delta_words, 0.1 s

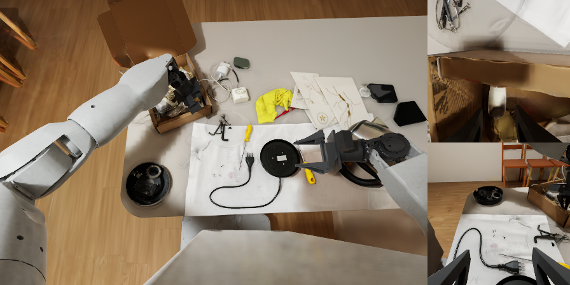R 232 562 166, -97 25 1, 1 0 100, 60. L -69 744 439, 38 93 -2, -85 33 -41, 31. Base. Head 0 70. Camera 781, -1 94 34, 100 1 0

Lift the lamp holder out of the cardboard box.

R right 0 tipaway 0 open 1 L right 2 down 4 away 2 tipaway 0 open 1 B500500500
